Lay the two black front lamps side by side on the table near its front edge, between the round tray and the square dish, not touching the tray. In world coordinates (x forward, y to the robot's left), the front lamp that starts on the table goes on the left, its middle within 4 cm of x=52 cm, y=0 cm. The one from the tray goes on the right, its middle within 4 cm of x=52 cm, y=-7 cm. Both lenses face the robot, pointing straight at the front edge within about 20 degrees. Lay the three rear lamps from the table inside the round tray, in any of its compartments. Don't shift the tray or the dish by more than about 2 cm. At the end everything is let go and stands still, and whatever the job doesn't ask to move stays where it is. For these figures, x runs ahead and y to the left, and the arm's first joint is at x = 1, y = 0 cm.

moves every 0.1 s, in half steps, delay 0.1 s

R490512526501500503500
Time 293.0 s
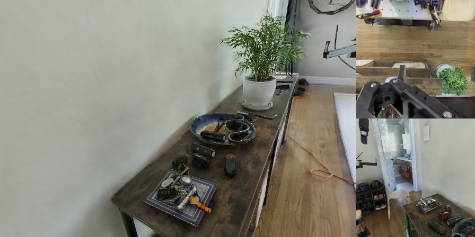C525 R566496302517598489445500416088e663436265

R481524554504500505500
R478528563503500506500
R476534579506500506500
R474536586505500507500
R473536593507498508500
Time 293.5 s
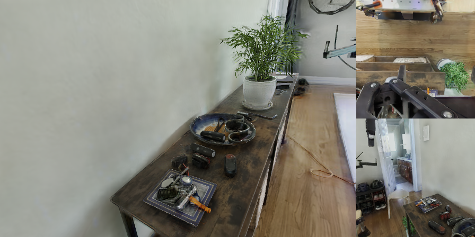C525 R561500311513599490444500417088e660434267

R471538596507498508500
R471538596508498507500
R471538596508498507500
R471538596508498507500
R471538596508498507500
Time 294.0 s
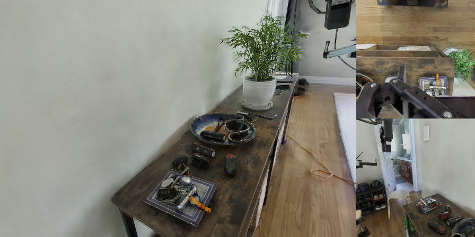C525 R556508326508600494444499417088e654432271

R471536596508498507500
R471536596507498508500
R470536598507498508500
R470534598508498507500
R469532600508498507500
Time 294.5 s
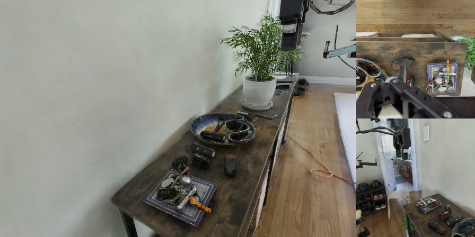C525 R550515342502600497443499418088e647430277

R468532601508498507500
R466530600508498507500
R466530600508498507500
R470526593509498505500
R473522584507498504500
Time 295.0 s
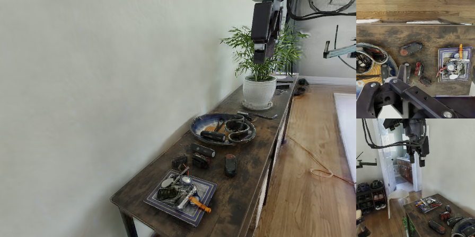C525 R545522357497600501443499418088e639429283

R478518572507498504500
R482510556505498503500
R486506549505496503500
R487504543
R488502541
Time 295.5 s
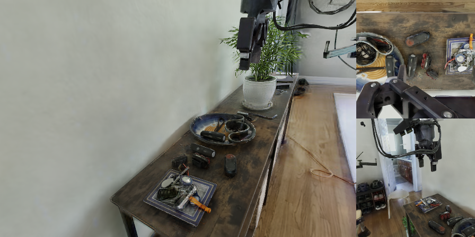C525 R542526365495600503443500418088e633429288

R490502538
R490502538503498502500
R491502536
R491502536
R493500533
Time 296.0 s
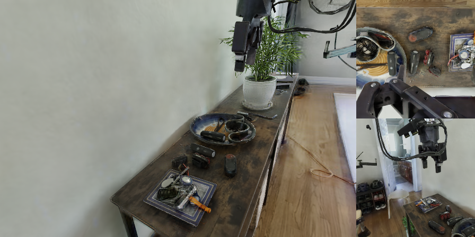C525 R540527369494600504443500418088e631429290

R494498527
R496496523
R496496519
R497494517
R497494517
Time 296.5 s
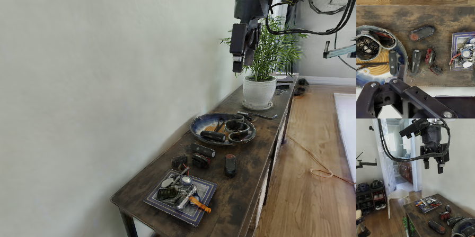C525 R540528371494600504443500418088e630429291

R498496515
R499498511
R500500504
hold
hold
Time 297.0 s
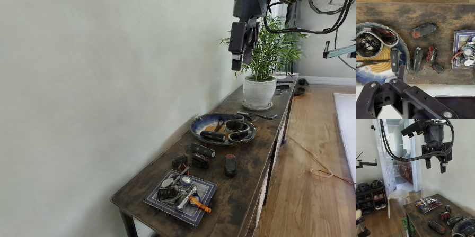C525 R540527373494600505444500417088e629429292

hold
hold
R498528499500516500475
R496554500500532500475
R497582498499546497478
R497598496497552496488
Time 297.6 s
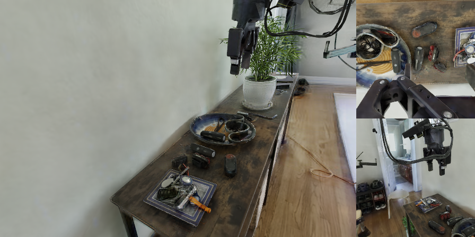C525 R539532373494600505435500424066e627429294

R498602495497556496500
R497600496497556496500
R497596496497558496500
R497594496497558496500
R497594496497558496500
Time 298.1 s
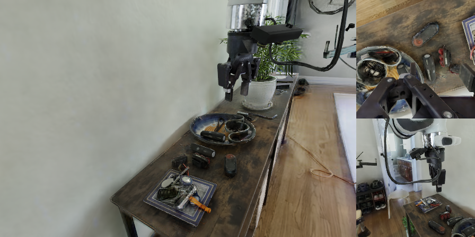C525 R537550373497600504414499449062e619432300

R497594496497558496500
R498596495497558496500
R498596495497558496500
R497596494497556496500
R497594494498556499500
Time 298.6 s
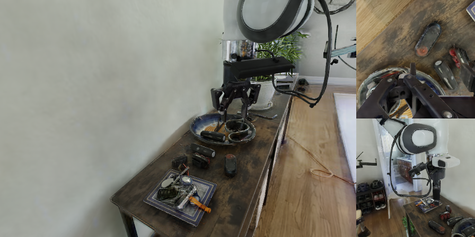C525 R537567374500600502402500481062e611436306

R495566493498542499500
R493560492498538499500
R493552492498536499500
R491548492497536501500
R491538492497530501500
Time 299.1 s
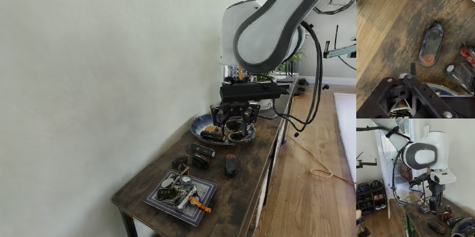C525 R537580374501600502400501504062e604440311

R491534492497526501500
R491528492497524501500
R492526493497522501500
R492524493497520501500
R492522493497520501500
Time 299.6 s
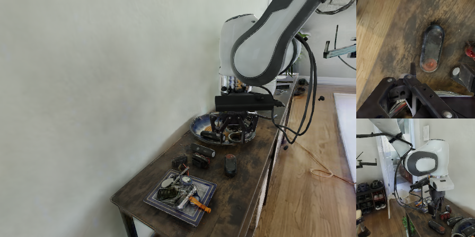C525 R536585374501600500401501515062e601442314

R492522493498518499500
R492520493500518500500
R492516493500516500500
R493510492499512502500
R495506493497510501500
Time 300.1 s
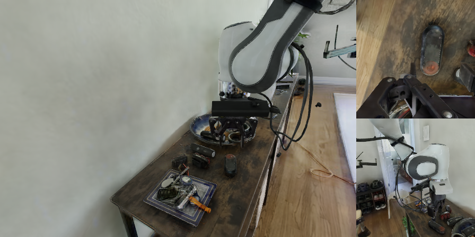C525 R536589374501600500402501522062e599444315

R495502493497508501500
R497500494498508499500
R498500492498506499500
R498500492
R499500493
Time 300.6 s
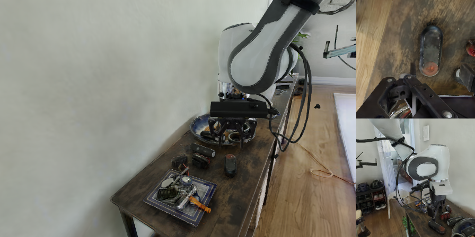C525 R535589374500600500403500524062e599444315

R501500494
R504500497
R504500497
R504500497
R504500497
hold
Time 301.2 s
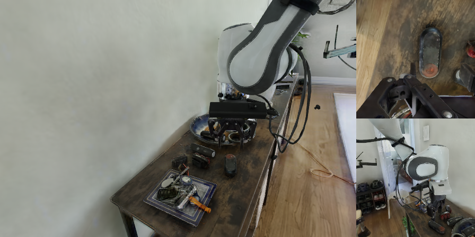C525 R535589374501600500403501525062e598444315

hold
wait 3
R501526503
R501550503502498501500
R500554504
R496560507
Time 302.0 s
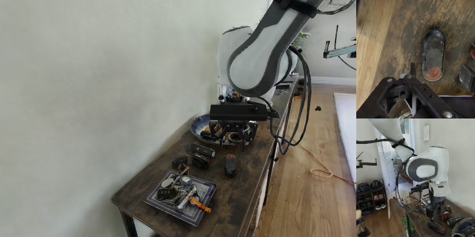C525 R537593373502600498403503525062e597446316

R492558509
R490552510503496504500
R488546509502496505500
R487534511503496506500
R486528508503496506500
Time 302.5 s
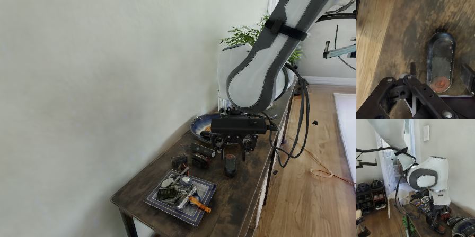C525 R537601373503600498403504525062e593450319

R487524507503496506500
R487524507503496506500
R487524507503496506500
R488526505502496505500
R488522505502496505500
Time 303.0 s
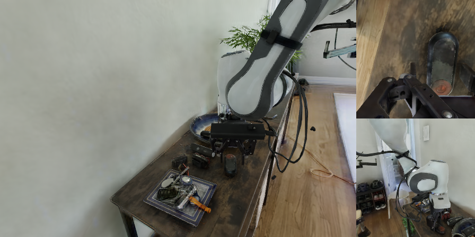C525 R537605373503600499403504525062e591452320

R488516505503496506500
R488512505503496506500
R488508505503496506500
R488506505503496506500
R488504505503496506500
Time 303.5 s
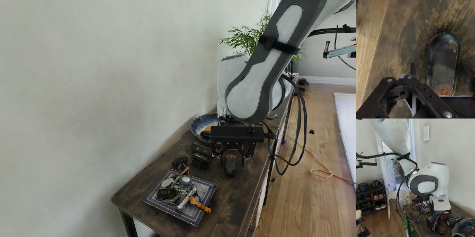C525 R537606374503600499403503525062e590454321

R492504502502496505500
R497504501
hold
hold
hold
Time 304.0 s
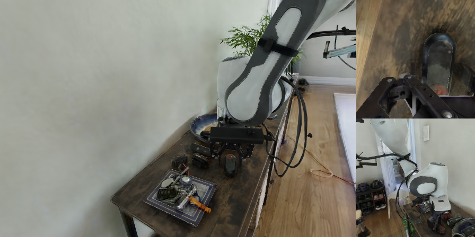C525 R535607374501600500403501523062e590454322

hold
hold
R500498496
hold
hold
hold
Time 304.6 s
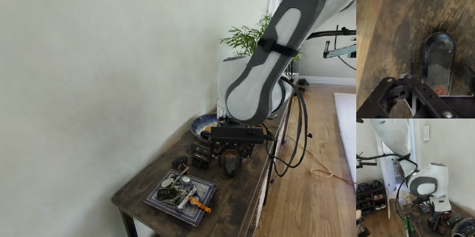C525 R535607374501600500403501523062e590454322

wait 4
R500498500500502500460
R500498500500502500460
R500498500500502500460
R500498500500500500460
R500498500500500500460
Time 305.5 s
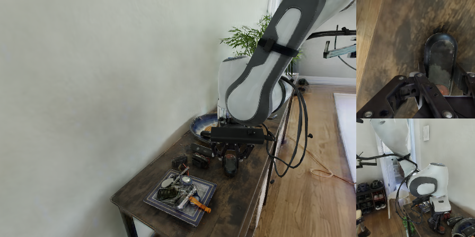C525 R535607374501600499403501523041e590454322

R500498500500500500460
R500498500500500500460
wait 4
R503462499
R503426499
R502390513500492500490
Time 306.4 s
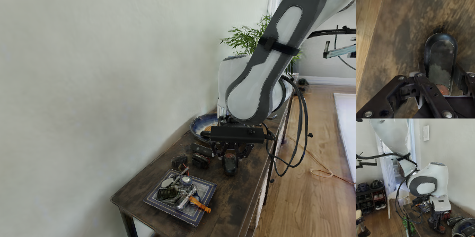C525 R535605374499600500403499524041e592452321

R507366525499486497490
R512384548498480495490
R515414571498476495490
R515446584498476495490
R512478596499476493490
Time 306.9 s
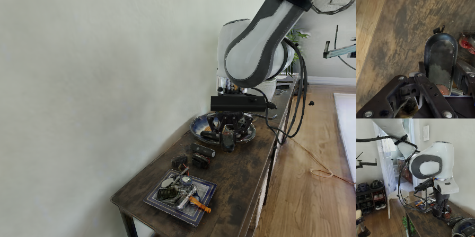C525 R534584382497600501401497515041e599445317

R508498603498476492490
R502510607498476492490
R496518613498476492490
R494522616498476492490
R492522615498478492490
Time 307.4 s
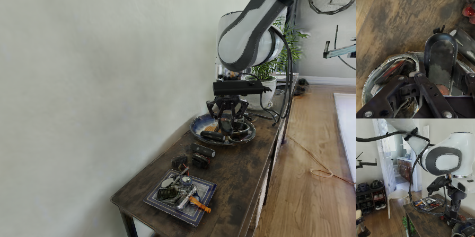C525 R536582398498600501400498503041e599448323

R492520615497476494490
R492520615498476495490
R492518612498476495490
R491520614497476494490
R491524614497476494490
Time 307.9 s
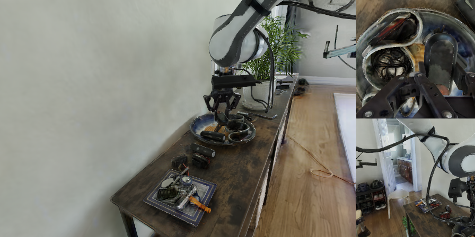C525 R536582416498600501400498491041e597457332

R491526614497476494490
R492544608498476495490
R490562603498476495490
R492572592498478495490
R494562568497484494490
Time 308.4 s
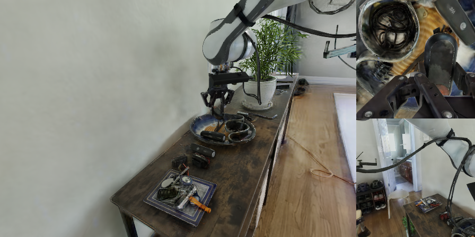C525 R535586433498600501402498479041e595467341

R494564547497488494490
R496562532498490495490
R496560523498492495490
R498556520498492495490
R501548519500494496490
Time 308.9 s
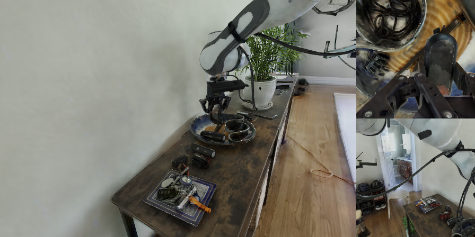C525 R534594437499600500403499475041e594477346

R501542519500494496490
R501538519499494497490
R501536519
R502538517
R500538516
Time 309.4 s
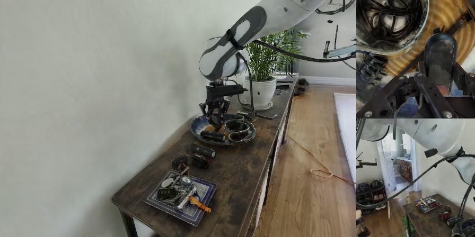C525 R534599437499600499403499475041e593480347

R500534516
R498530515
R500524516
R500520516
R500518516
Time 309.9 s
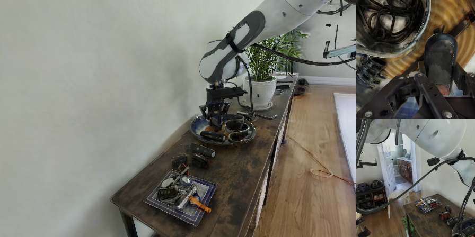C525 R534601437500600499403499475041e593482348

R500518516
R502518513
R501514510
R500508504
hold
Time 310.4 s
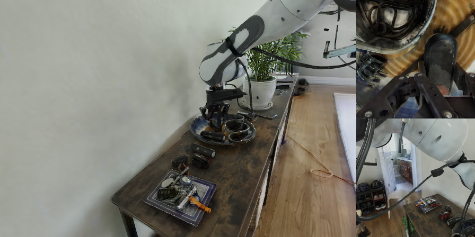C525 R534603440500600500404500473041e593485349

hold
R502500497
R503500495
R503498495
R503498495
R503498495
R503498495
R502498497
R502498497
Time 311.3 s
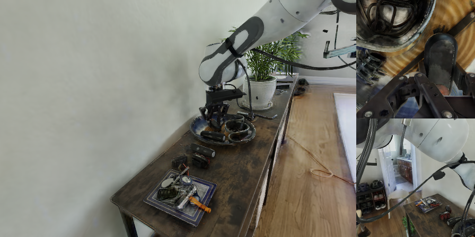C525 R534603440500600500404500473041e593485349

hold
hold
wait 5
R501498498501500498515
R501498498501500498515
R501498498501500498515
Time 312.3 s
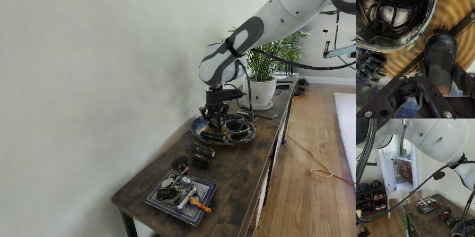C525 R534603440500600499404500473047e593485349

R501498498501500498509
hold
hold
hold
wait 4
R500464500
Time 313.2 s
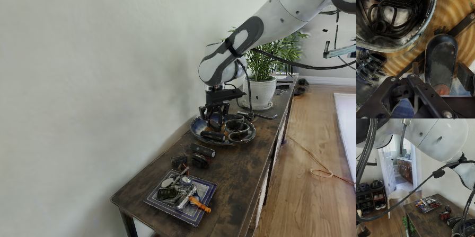C525 R534603439501600500404501472056e593484349

R498426499
R478400478503488502500
R458390456505476503500
R442420435505466503500
R433456419503462504500
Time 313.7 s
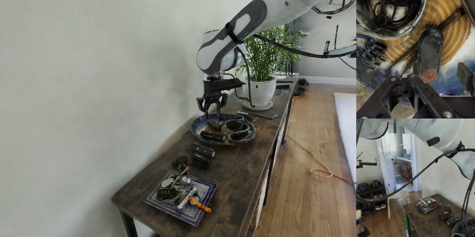C525 R529588437501600503406501466056e592477345

R435486420503464504500
R434506426504464505500
R432512434506464506500
R430512440507464508500
R430510445507464508500
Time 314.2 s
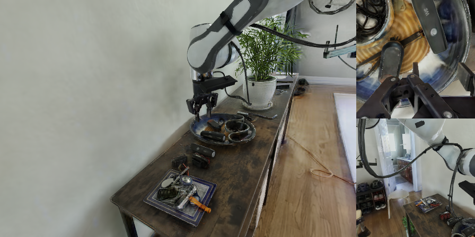C525 R517587421500600503415502447056e590470339

R434506449506466510500
R441504458506470510500
R450502467506474510500
R463500479507480508500
R468500484505484507500
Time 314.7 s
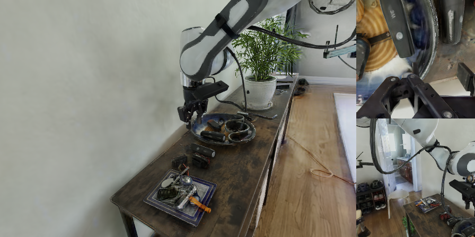C525 R508588412498600505424502434056e587469336

R470500488505486507500
R469500490504486509500
R471500490502486508500
R473500491502488508500
R472500493503488506500
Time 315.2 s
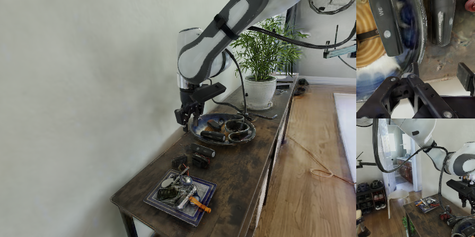C525 R505588409497600506428501430056e586468334

R472500493505488507500
R473500494505490507500
R478500499502492508500
R483500502502494508500
R485498506502494508500
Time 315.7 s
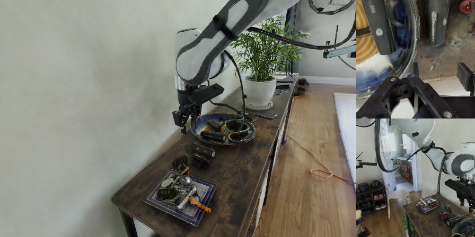C525 R503588407496600506430502428056e586468334

R485498506502494508500
R485498506502494508500
R488498505502496505500
R494500503
R496500503
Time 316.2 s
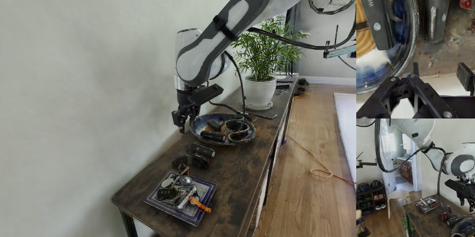C525 R502588408494600508432501427056e586468334

hold
hold
hold
hold
hold
R500502500500500500460
